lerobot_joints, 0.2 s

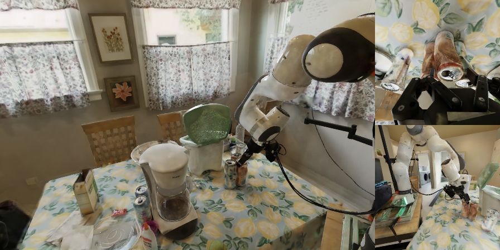R joints 15 22 -36 -133 92 159 -105, 518 -220 144, 48 3 -88, -7 100 0, 74. Camera 171 552 702, 63 -68 -38, -75 -66 -6
{"j1.pos": 14.9, "j2.pos": 21.8, "j3.pos": -35.8, "j4.pos": -133.5, "j5.pos": 91.5, "j6.pos": 158.6, "j7.pos": -105.1, "grip.pos": 84}

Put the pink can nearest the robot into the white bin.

{"j1.pos": 14.7, "j2.pos": 22.6, "j3.pos": -35.6, "j4.pos": -133.0, "j5.pos": 92.4, "j6.pos": 158.6, "j7.pos": -105.7, "grip.pos": 84}
